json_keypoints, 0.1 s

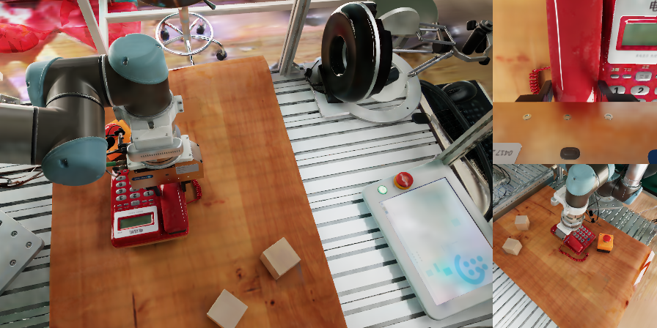R 443 45 66, -1 -17 -99, -100 1 0, 48. Camera 479 -278 817, 17 42 -89, 97 -23 8
{"arm": {"points": [443.5, 64.9, 184.8, 476.7, 44.3, 66.4, 408.9, 45.1, 66.6]}}

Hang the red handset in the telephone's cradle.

{"arm": {"points": [443.2, 65.9, 187.0, 454.9, 45.6, 68.7, 430.5, 45.9, 68.7]}}
